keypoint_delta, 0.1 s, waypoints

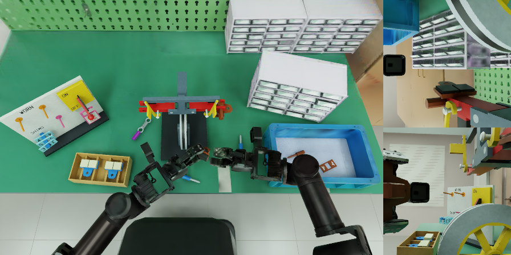R 63 776 259, -99 -4 14, -4 100 1, 89. L 32 777 279, 81 0 58, 2 -100 -2, 70. Camera 990, 0 90 43, 100 0 0

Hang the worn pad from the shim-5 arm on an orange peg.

R540495488488520501524518564 L500500500499541500500460498
